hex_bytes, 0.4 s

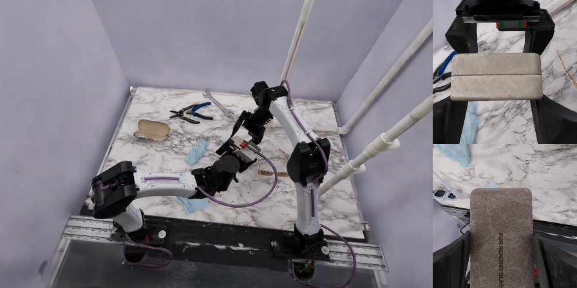R 103 747 501, -45 89 -5, 81 38 -46, 67. L 89 709 442, 44 14 89, 80 39 -46, 66. Camera 923, 1 84 54, 100 -2 0

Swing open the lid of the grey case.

8DF7AE752A52891A74B768487D382693588D744B49
